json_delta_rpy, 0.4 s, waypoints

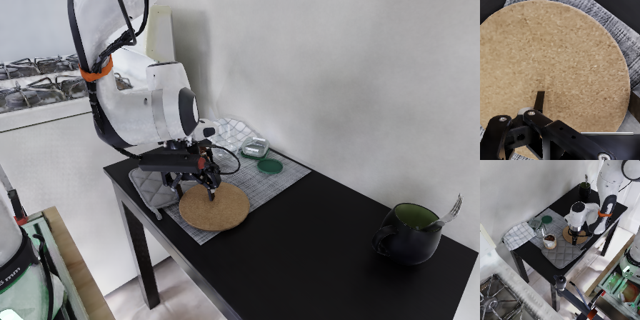R 395 64 21, 10 -14 -98, -56 81 -17, 88. Camera 95 -427 499, 57 62 -53, 75 -66 3

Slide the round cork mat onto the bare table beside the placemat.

{"arm": {"position": {"x": -1.9, "y": -0.4, "z": 0.6}, "rotation": {"roll": -0.1, "pitch": 0.1, "yaw": -0.1}}}
